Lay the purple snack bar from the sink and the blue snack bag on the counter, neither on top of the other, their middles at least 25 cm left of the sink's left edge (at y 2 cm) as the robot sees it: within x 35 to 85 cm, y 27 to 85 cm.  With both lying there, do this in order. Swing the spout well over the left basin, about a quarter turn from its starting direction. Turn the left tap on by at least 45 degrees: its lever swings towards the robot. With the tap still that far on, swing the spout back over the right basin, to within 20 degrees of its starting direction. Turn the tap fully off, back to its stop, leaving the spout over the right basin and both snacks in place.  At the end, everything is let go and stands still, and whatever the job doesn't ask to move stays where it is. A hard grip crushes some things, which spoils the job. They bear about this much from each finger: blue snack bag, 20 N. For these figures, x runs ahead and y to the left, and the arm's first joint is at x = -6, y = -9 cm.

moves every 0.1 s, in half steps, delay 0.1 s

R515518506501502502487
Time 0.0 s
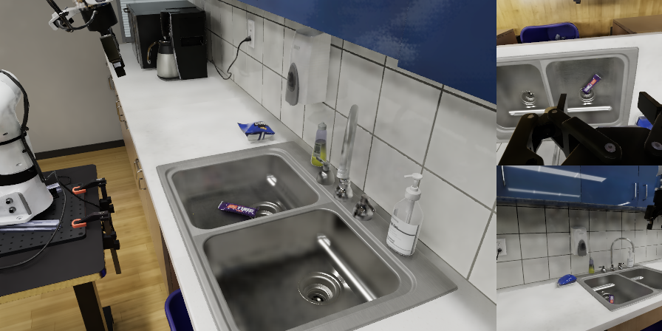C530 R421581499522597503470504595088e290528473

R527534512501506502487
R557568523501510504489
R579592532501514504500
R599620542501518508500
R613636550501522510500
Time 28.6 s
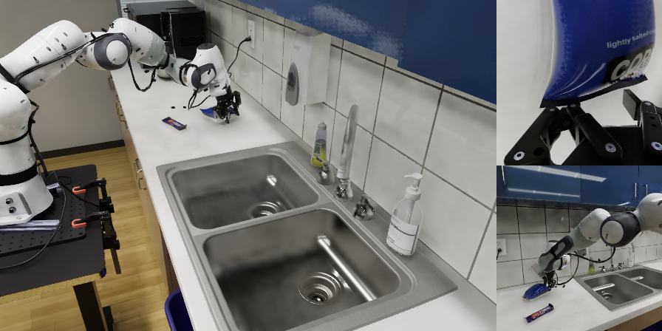C530 R484674646525594523570466563057e389577551

hold
R496500499
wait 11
R509486478
R517474458
R531452419
R538434391
R534428359494490496500
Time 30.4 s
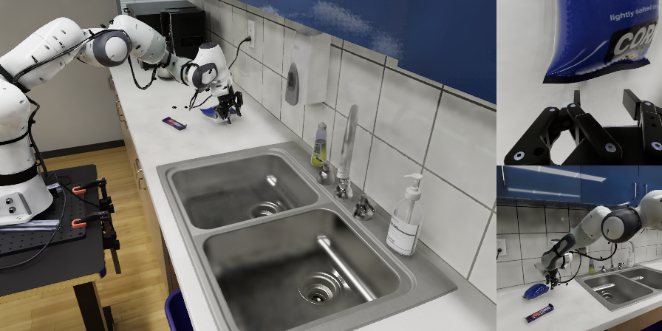C530 R489671638526594522570466562057e390570547

R520430338489480493500
R503438325483470489500
R490446319480466486500
R484452315479462482500
R481452312477462483500
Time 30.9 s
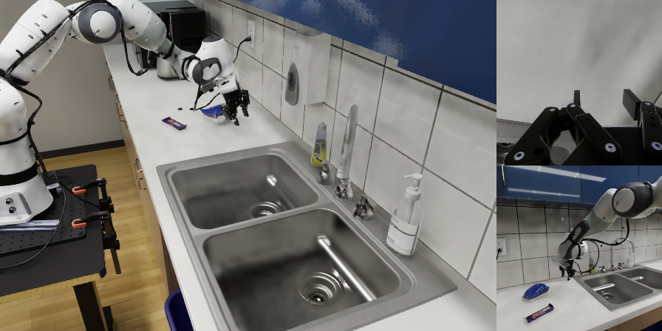C530 R495661608529594516557469576057e390551535

R484452309476462481500
R488448307476462481500
R492446308478462480500
R496446311478462480500
R501444313478460480500
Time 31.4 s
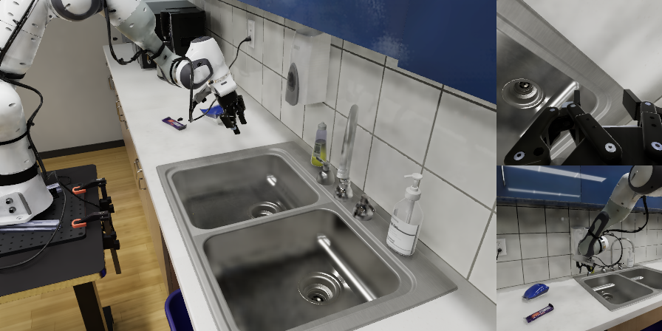C530 R495654573537593509533478592057e385535522

R508442317478460478500
R518438320478460478500
R526436324478460478500
R537432326476462479500
R546428329478462478500
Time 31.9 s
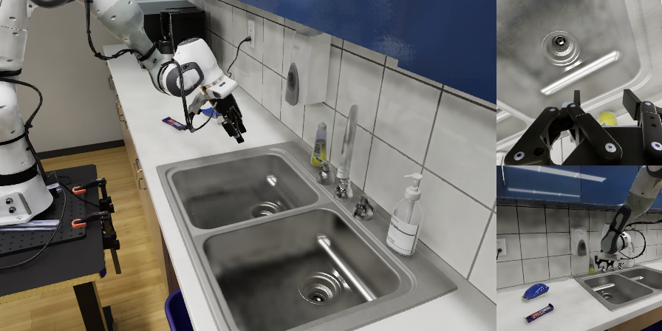C530 R499645538545589505507491599057e381526507

R556426339478462478500
R564424342478462478500
R575424345478464478500
R583422348479464477500
R595420353479466477500
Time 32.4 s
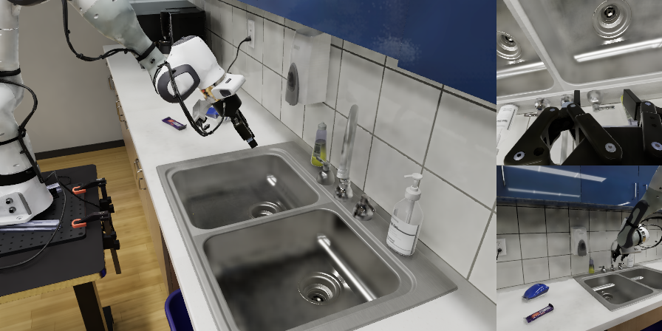C530 R508634507554584504483507598057e379523493

R606416355479466477500
R616416358479468477500
R623422360482468479500
R628430358483468481500
R632432355483468483500
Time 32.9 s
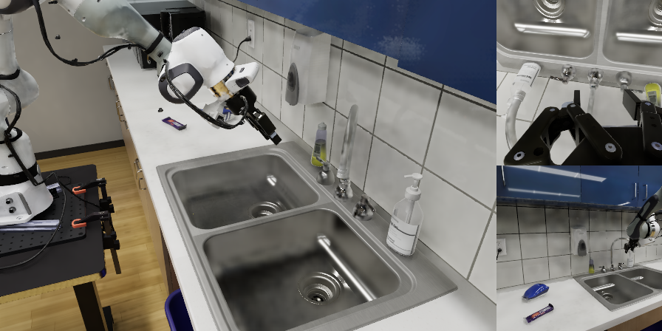C530 R523618481563578504463525589057e380525478

R633432352483468483500
R635432352485468482500
R639442382490474482500
R644454410492478484500
R628476449498486488500
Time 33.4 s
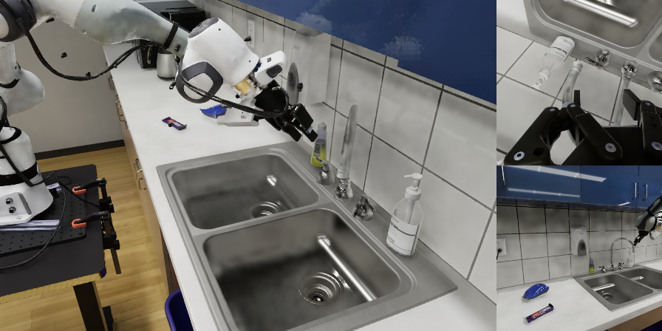C530 R542606459568573507449540577057e387533465

R611492478501492491500
R580502487502498495500
R557504487
R539504478
R528502471
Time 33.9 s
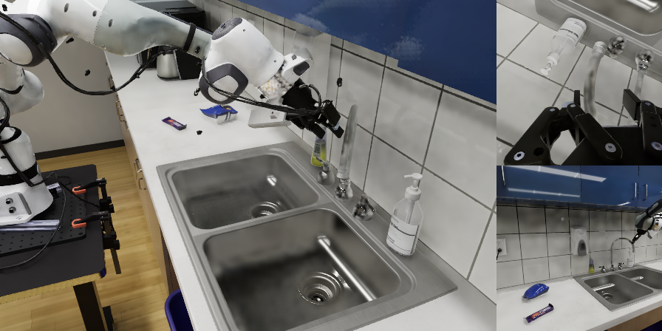C530 R552605460569571511447540575057e394541462

R523502469
R521504469
R519502474
R516500484
R510498492
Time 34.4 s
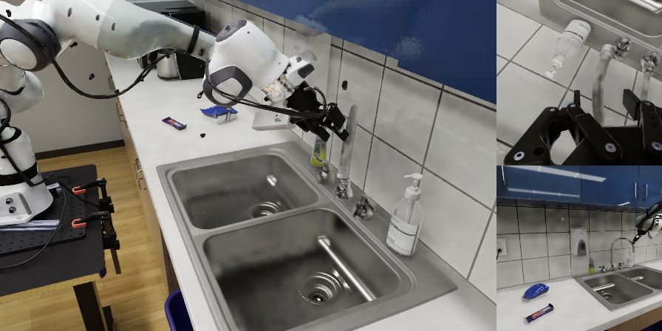C530 R555605456570571509448541575057e396543462

R504496499
hold
R496498501
R496500501
R496500501
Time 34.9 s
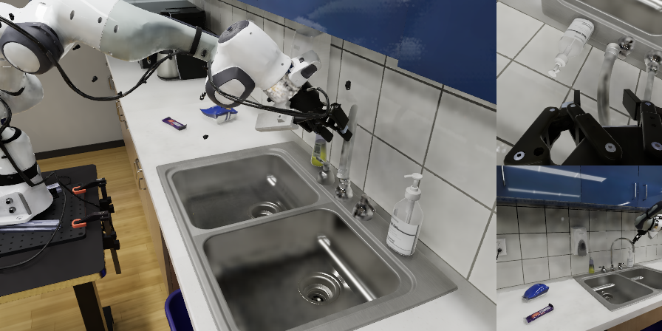C530 R556605456570571510448541575057e398545462

R496500499
R496500499
R496500501
R496500501
R496500501
R496500499
R496500501
R496500501
R496500501
R496500501
R496500499
R515510512501502502500
R536520524501504502500
R548524530501506504500
R560524532503508501500
R553518520502508499500
R542512506502506499500
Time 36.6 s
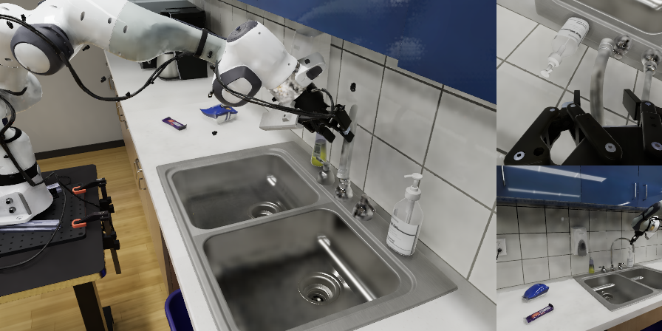C530 R559608461568573509448540576057e400547465

R518516511
R499520522502506499500
R467518533508514504500
R439514543511520507500
R417502552512526511500
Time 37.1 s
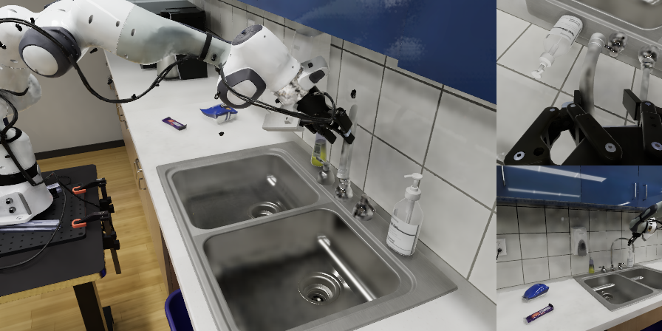C530 R560611465567574509450537578057e402547468

R399502569516530516500
R396502585519532517500
R400502596520534516500
R408502606524534513500
R417502609523536511500
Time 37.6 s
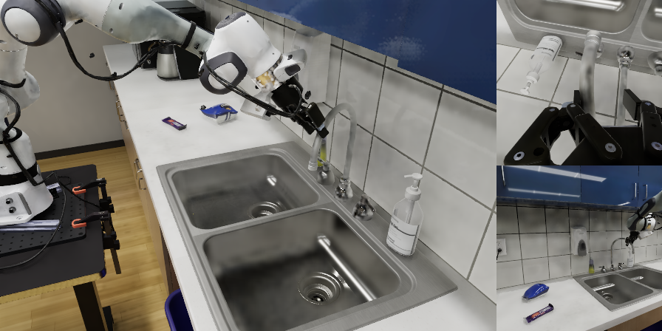C530 R545610475561579505462524590057e393535475

R429502612525538504500
R439500612525538500500
R455500615526538495500
R466498616525538493500
R481498617523538492500
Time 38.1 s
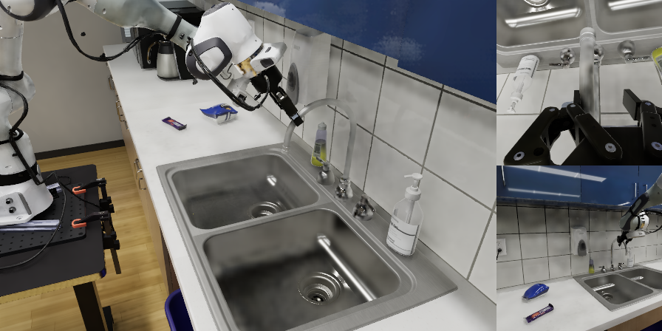C530 R534610495559580503484507598057e386527486

R493498619523538492500
R507498618524536490500
R518498619524534490500
R525498602520528491500
R534500586516522492500
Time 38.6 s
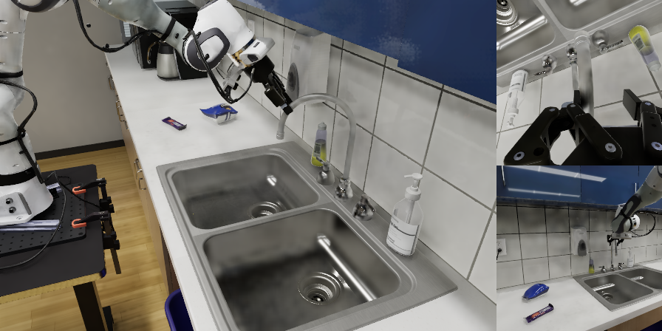C530 R532609517562579500511491599057e384526497

R508500554509514490500
R481502530500508489500
R435508520495504485500
R389514522493502481500
R390546555494500483500
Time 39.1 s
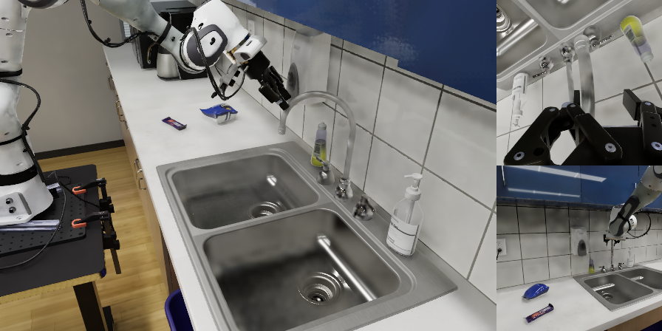C530 R529608520566575496518490598057e382525502

R412550564498498488500
R440576591500498489500
R467564581499496490500
R489588601495496487500
R503614619492496484500
